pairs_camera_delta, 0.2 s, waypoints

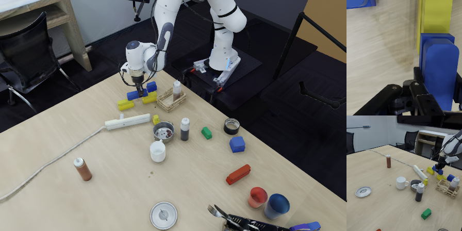R -205 -134 1485, 0 65 76, 36 71 -61, 31. Camera 1122, 0 -65 -76

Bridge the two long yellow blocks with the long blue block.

position x=-1 y=+5 z=+1 rotation rx=-0.1 ry=-0.3 rz=-0.2 grip=-31
